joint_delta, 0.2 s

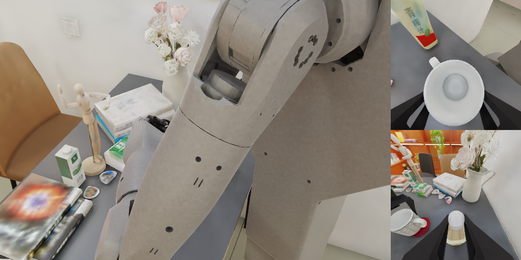R joints 36 -41 10 122 -27 -8 -3, 393 -207 207, 84 40 -38, 43 -90 0, 30. L joints 7 33 -45 -97 -13 9 66, 344 0 82, -23 -66 -71, -95 30 2, 77. Camera -267 593 906, 55 -52 -65, -68 -73 0

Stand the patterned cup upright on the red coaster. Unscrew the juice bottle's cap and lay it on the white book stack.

R500500500500500500500470 L526478480536488473510459
